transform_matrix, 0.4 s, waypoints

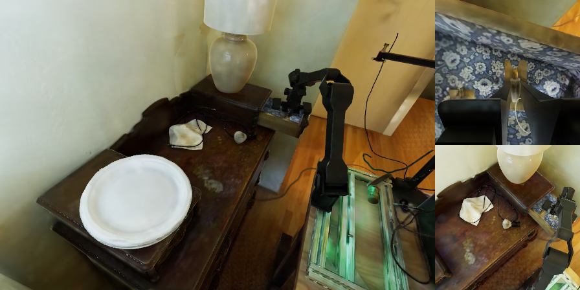R 227 -451 38, 10 -31 -94, -96 -29 -1, 9. Camera 162 551 610, 31 -69 -65, -89 -45 6
matrix: 0.271 -0.957 0.102 0.227 -0.904 -0.290 -0.314 -0.451 0.330 -0.007 -0.944 0.038; gripper: 0.009

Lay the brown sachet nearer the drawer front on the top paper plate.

matrix: 0.271 -0.957 0.101 0.227 -0.904 -0.290 -0.314 -0.449 0.330 -0.007 -0.944 0.061; gripper: 0.008
